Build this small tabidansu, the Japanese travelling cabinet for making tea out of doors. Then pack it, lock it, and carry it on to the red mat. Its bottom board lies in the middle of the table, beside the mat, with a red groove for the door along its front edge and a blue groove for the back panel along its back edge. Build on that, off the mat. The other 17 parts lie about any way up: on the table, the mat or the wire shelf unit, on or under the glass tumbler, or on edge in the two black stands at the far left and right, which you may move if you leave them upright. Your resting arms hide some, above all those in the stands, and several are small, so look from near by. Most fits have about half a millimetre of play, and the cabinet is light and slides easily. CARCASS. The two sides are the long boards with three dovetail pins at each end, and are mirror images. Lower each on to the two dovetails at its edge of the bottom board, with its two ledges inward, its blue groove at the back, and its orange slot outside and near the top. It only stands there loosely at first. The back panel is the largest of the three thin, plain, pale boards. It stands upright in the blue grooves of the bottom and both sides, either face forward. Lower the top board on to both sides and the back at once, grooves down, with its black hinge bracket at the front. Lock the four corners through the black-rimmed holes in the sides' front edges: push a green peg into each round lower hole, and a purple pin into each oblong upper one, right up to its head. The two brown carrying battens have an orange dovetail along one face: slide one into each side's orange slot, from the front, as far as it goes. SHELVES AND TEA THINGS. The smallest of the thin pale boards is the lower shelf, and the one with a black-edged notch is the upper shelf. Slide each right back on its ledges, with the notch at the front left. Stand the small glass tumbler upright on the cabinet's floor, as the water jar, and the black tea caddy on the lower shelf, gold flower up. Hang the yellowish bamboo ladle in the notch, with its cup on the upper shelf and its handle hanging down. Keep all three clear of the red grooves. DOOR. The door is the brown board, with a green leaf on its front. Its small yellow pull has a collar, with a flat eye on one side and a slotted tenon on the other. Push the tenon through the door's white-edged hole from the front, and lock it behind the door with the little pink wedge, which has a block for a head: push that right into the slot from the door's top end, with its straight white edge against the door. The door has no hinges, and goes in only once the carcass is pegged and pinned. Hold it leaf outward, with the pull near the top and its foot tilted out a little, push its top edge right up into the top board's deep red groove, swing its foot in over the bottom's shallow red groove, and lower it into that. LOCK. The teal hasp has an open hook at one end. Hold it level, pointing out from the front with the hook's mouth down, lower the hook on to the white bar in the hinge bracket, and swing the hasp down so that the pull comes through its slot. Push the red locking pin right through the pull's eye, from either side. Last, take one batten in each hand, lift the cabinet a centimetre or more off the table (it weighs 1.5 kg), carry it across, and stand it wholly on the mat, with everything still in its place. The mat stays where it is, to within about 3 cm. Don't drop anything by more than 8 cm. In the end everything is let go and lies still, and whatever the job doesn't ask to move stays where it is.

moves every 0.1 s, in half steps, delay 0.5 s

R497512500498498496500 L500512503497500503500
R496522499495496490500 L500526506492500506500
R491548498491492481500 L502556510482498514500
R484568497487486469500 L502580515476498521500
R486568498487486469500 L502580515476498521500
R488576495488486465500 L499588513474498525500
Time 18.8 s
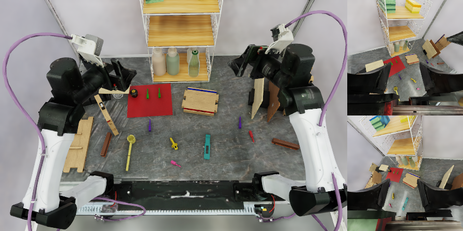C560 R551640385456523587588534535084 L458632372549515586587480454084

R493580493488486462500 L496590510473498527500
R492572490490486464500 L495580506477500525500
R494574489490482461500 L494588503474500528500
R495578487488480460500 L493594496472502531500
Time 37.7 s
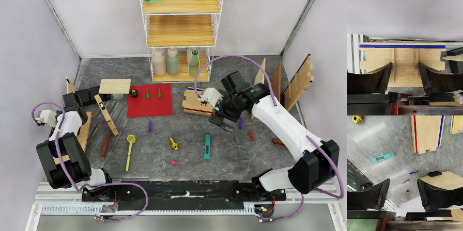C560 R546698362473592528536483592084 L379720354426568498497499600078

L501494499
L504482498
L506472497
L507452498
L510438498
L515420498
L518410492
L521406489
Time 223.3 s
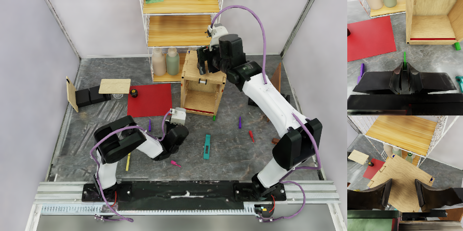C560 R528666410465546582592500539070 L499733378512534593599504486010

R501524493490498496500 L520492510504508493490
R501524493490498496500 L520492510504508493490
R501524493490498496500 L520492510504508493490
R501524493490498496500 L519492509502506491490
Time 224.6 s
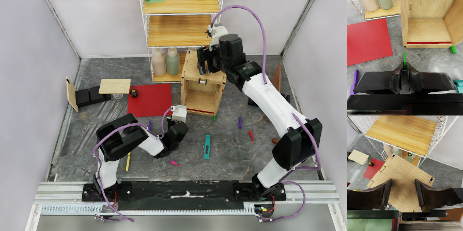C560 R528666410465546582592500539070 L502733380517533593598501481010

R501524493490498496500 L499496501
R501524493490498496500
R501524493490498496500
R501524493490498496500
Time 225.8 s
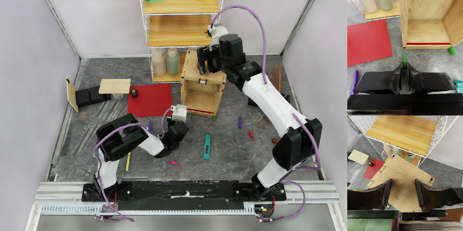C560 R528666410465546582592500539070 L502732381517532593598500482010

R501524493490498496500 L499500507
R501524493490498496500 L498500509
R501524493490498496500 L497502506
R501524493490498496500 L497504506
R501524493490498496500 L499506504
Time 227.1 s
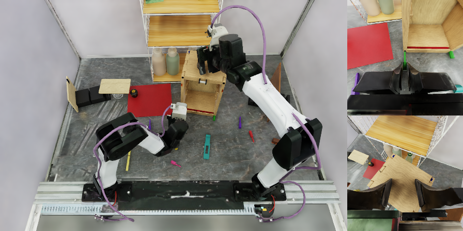C560 R528666410465546582592500539070 L502731383516531594599499483010

R501524493490498496500 L507504501
R501524493490498496500 L506502503
R501524493490498496500
R501524493490498496500
R501524493490498496500
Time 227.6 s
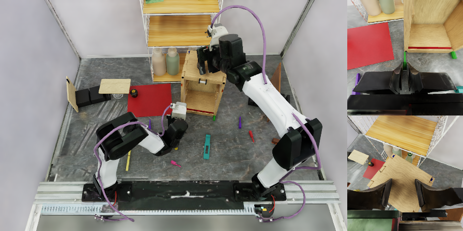C560 R528666410465546582592500539070 L501731384516531594599500483010

R501524493490498496500 L500498503
R501524493490498496500
R500524492490498496500 L500500503
R501524493490498496500 L500500503
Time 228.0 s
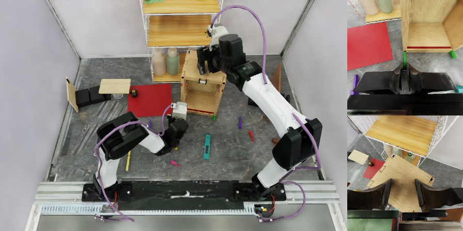C560 R528666410465546582592500539070 L502732384517532593598500482010

R501524493490498496500
R501524493490498496500 L500500503
R501524493490498496500
R501524493490498496500 L500500503
R501524493490498496500
R501524493490498496500 L500500503
R501524493490498496500
R501524493490498496500 L500500503
R501524493491498495500
R501524493491498498500 L502500504
R501524493490498496500
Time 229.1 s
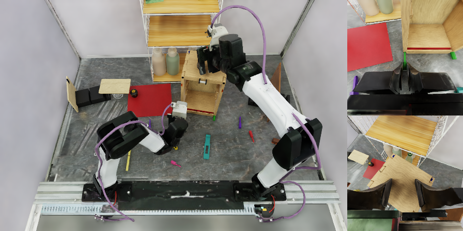C560 R528666410465546582592500539070 L502732385517532593598500482010

R501524493490498496500
R501524493490498496500
R501524493490498496500
R501524493490498496500
R501524493490498496500
R501524493490498496500
R501524493490498496500
R501524493490498496500
R501524493491498498500
R501524493490498496500
R501524493490498496500
R501524493490498496500
R501524493491498498500 L500500506
R501524493490498496500 L501500511
R501524493490498496500 L502498518
R501524493490498496500 L504498522
R501524493490498496500 L504498522
R501524493490498496500 L504498522
R501524493490498496500 L504498517
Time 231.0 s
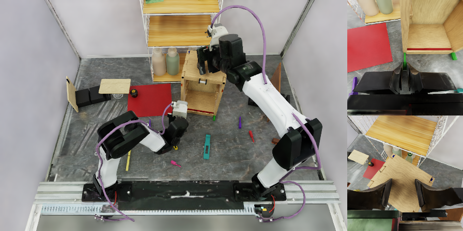C560 R528666410465546582592500539070 L502732386517532593598500482010

R500524492490498496500 L502498515
R501524493490498496500 L502498515
R501524493490498496500 L504498514
R501524493490498496500 L504498517
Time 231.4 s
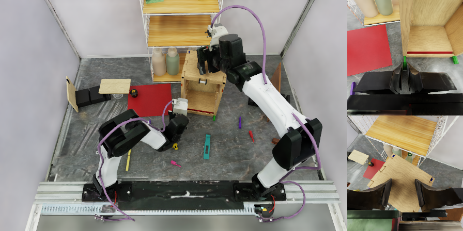C560 R528666410465546582592500539070 L503732389517532593598500482010

R501524493490498496500 L504498517
R501524493490498496500 L502498513
R501524493490498496500 L502498507
R501524493490498496500
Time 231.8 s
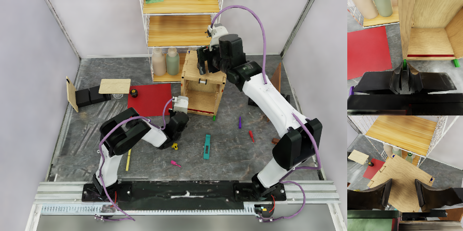C560 R528666410465546582592500539070 L504732392517532593598500482010

R501524493490498496500
R501524493490498496500
R501524493490498496500
R501524493493498496500
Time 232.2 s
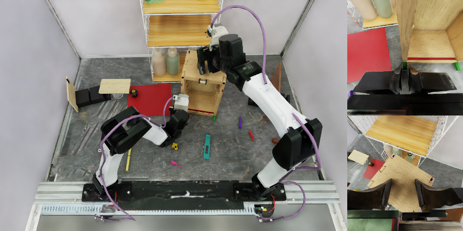C560 R528666410465546582592500539070 L504732393517532593598500482010

R501524493490498496500
R501524493490498496500
R501524493490498496500
R501524493490498496500
R501524493490498496500
R501524493490498496500
R501524493490498496500 L501498501501500499515
R501524493490498496500 L501498501501500499515
R501524493490498496500 L501498501501500499514
R500524492490498496500 L503498500
R500524492490496496500 L504498498
R500524492490496496500 L504498498
R500524492490498496500 L504498498
R500524492490496496500 L503496497
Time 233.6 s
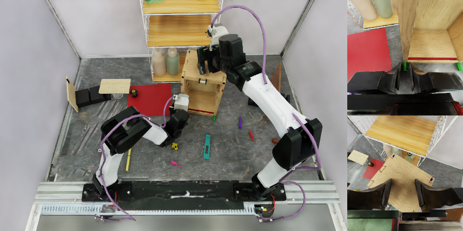C560 R528666410466546582592500538070 L503732394516532593598501482024

R500524492490496496500 L503494494
R500524492490496496500 L501490484
R498524490490496496500 L499486477
R498524490490496496500 L496482466
R500524492490496496500 L491478459
R500524492490496496500 L490478461
R500524492490496496500 L489482458
R498524490490496496500 L484488458
R500524492490496496500 L477496457496496504500
R500524492490496496500 L477496457496496507500
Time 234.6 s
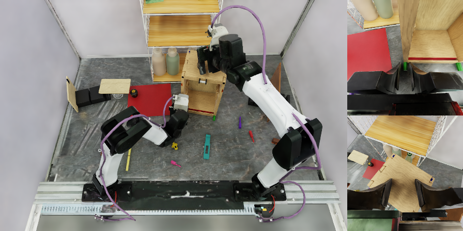C560 R528666410466546582592500538070 L503731393517531593598500482024

R500524492490496496500 L477498463496496507500
R498524490490496496500 L475500462495496509500
R497524492490496496500 L474504460495496509500
R500524492490496496500 L473506462493496510500
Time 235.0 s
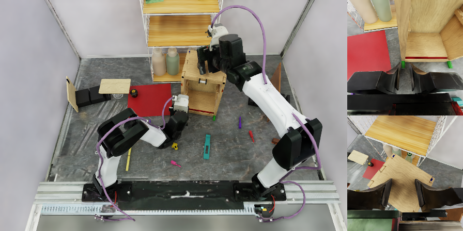C560 R528666410466546582592500538070 L505728390519529594598498481024

R500524492490496496500 L476510464493496510500
R500524492490496496500 L474514469493496510500
R498524490490496496500 L473516470492496512500
R500524492490496496500 L473516470492496512500
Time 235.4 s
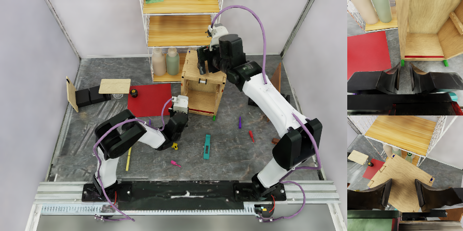C560 R528666410466546582592500538070 L505726389520528594598496480024

R500524492490496496500 L475516472492496512500
R500524492490496496500 L479514476493496510500
R498524490490496496500 L484514485495496509500
R498524490490496496500 L488512492496498507500
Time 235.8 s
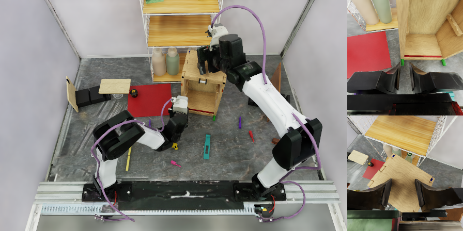C560 R528666410466546582592500538070 L505725388520528594598496480024

R500524492490496496500 L493510496
R500524492490496496500 L499504499
R500524492490496496500 L501498501
R498524490490496496500
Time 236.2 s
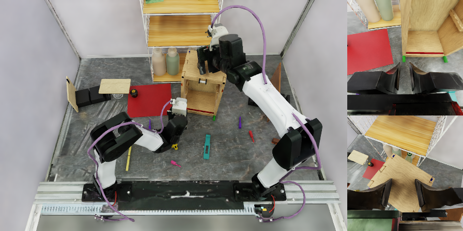C560 R528666410466546582592500538070 L502726385518530594598498482024

R500524492490496496500 L501496501
R500524492490496496500 L501496501
R500524492490496496500 L501496501
R498524490490496496500
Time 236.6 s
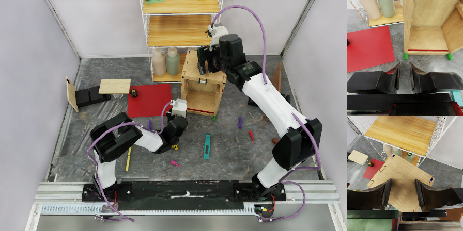C560 R528666410466546582592500538070 L501727384516532593598501483024

R498524490490496496500
R500524492490496496500
R500524492490496496500 L494496497501498499511
R500524492490496496500 L486494495500498500511
R498524490490496496500 L462490485499492499508
R500524492490496496500 L444484479499488499500
R500524492490496496500 L424486471497484500500
R500524492490496496500 L412490469497480500500
R498524490490496496500 L412496469496480502500
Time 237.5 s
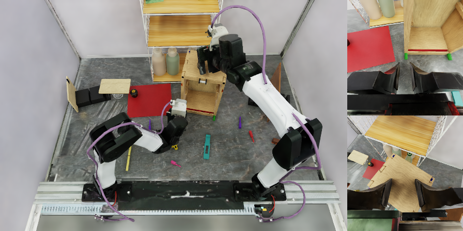C560 R528666410466546582592500538070 L501727384516532593598501483035

R497524492490496496500 L408504468494478503500
R500524492490496496500 L409508469494478503500
R500524492490496496500 L414512473496480504500
R500524492490496496500 L428514481496482504500
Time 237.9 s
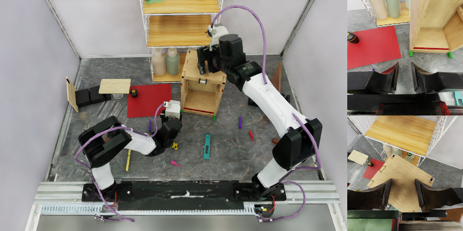C560 R528666410466546582592500538070 L492723379513531594599499486035

R498524490490496496500 L438514485495484506500
R500524492490496496500 L447514487495486506500
R500524492490496496500 L453514487496486504500
R500524492490496496500 L456516489496488504500
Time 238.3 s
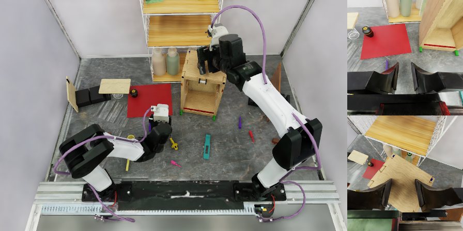C560 R528666410466546582592500538070 L481721373507532595600498493035

R497524492490496496500 L460518491495488506500
R498524490490496496500 L464516492495490506500
R500524492490496496500 L466514493496490504500
R500524492490496496500 L466516493496490504500
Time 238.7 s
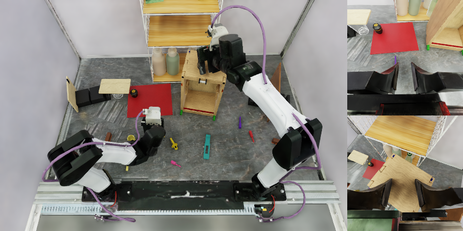C560 R528666410466546582592500538070 L474720371503532595600498498035

R500524492490496496500 L466518493496490504500
R500524492490496496500 L471516496496490504500
R500524492490496496500 L477514498497492506500
R498524490490496496500 L480514501497492506500
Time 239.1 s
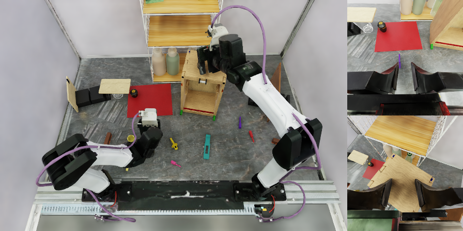C560 R528666410466546582592500538070 L471721369501532595600498500035

R497524492490496496500 L483514501497492506500
R497524492490496496500 L483514501496494504500
R500524492490496496500 L485512502496494504500
R500524492490496496500 L486514501496494504500
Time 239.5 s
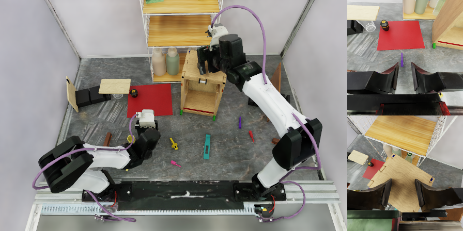C560 R528666410466546582592500538070 L469721368500532595600498501035

R500524492490496496500 L490512499496496504500
R500524492490496496500 L496510499
R500524492490496496500 L499506499
R500524492490496496500
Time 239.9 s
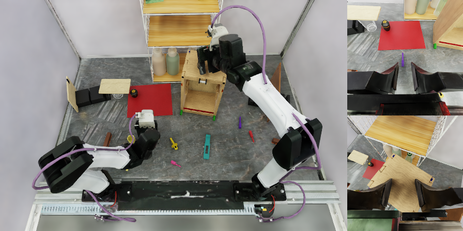C560 R528666410466546582592500538070 L468721368498532595600498503035

R498524490490496496500
R497524492490496496500
R498524490490496496500 L503496503
R500524492490496496500 L503496503
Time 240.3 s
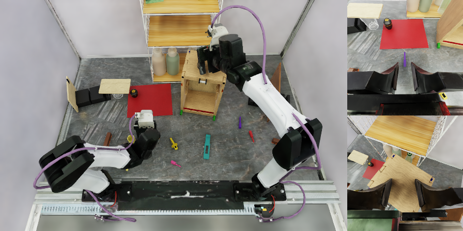C560 R528666410466546582592500538070 L467723368496534594600500505035

R500524492490496496500 L503496503
R500524492490496496500 L503496503
R500524492490496496500 L503496503
R500524492490496496500 L503496503
R500524492490496496500 L503500503
R498524490490496496500 L502502504
R497524492490496496500 L502508510
R498524490490496496500 L502512513
R500524492491496498500 L504520517
R500524492490496496500 L508524518504502496500
R500524492490496496500 L511518512504504496500
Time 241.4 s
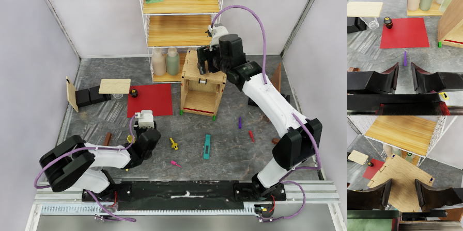C560 R528666410466546582592500538070 L466724368495535594600501505035

R500524492490496496500 L510516509504506496500
R500524492490496496500 L510510507505508494500
R498524490491496498500 L507514507503508494500
R498524490490496496500 L506514503501508496500
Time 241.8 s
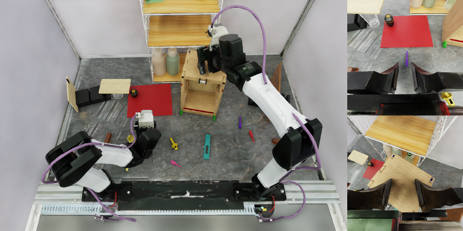C560 R528666410466546582592500538070 L465727370492535593600502508035

R497524492490496496500 L509512502501508496500
R500524492490496496500 L510514501501510499500
R500524492490496496500 L508516500501508499500
R500524492490496496500 L507514498500508500500
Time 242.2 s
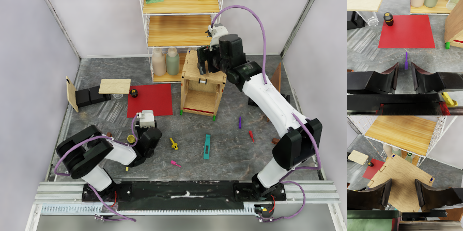C560 R528666410466546582592500538070 L465730372491534594600502509035

R500524492490496496500 L507508498500508497500
R500524492490496496500 L507504498500508497500
R500524492490496496500 L506502497500508497500
R497524492490496496500 L505504494499508499500
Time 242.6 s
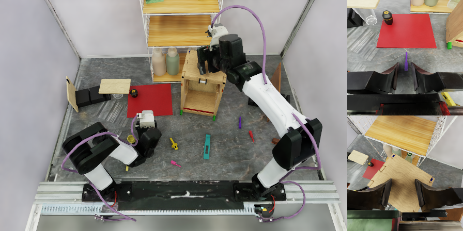C560 R528666410466546582592500538070 L465732373491534594600501509035

R498524490490496496500 L505504494499508499500
R498524490490496496500 L505504494500508500500
R500524492490496496500 L504502496500508500500
R500524492490496496500 L504502498
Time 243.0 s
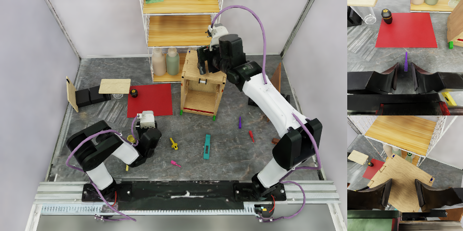C560 R528666410466546582592500538070 L466733373492533594600500509035

R500524492490496496500 L504502498
R500524492490496496500
R500524492490496496500
R500524492490496496500
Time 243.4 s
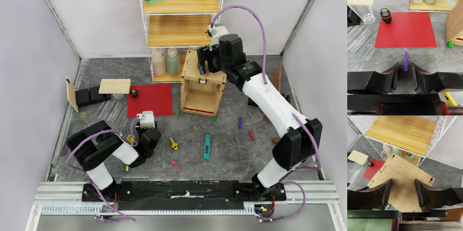C560 R528666410466546582592500538070 L466733373494533594600500507035

R497524492490496496500
R497524492490496496500
R498524490490496496500 L499502499500498500464
R500524492491496498500 L499502499500498500464
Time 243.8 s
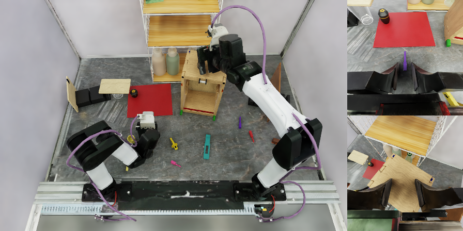C560 R528666410466546582592500538070 L467733373496533594600500505035

R500524492490496496500 L499502499499498501478
R500524492490496496500 L497502497499498501492
R497524492490496496500 L497502497499498501492
R500524492491496498500 L497502497499498501492
R500524492490496496500 L496502499
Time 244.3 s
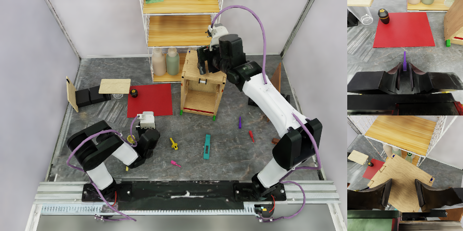C560 R528666410466546582592500538070 L467733373496533594600499505008

R500524492490496496500 L496502499
R497524492490496496500 L496502499
R497524492490496496500 L496502499
R500524492490496496500 L496502499
R500524492490496496500 L496502499
R500524492490496496500
R498524490490496496500
R500524492490496496500
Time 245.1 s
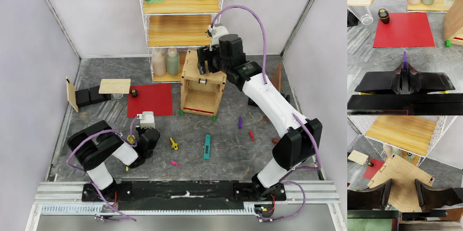C560 R528666410466546582592500538070 L467733373496533594600499505009

R500524492490496496500
R500524492490496496500
R497524492490496496500
R497524492490496496500
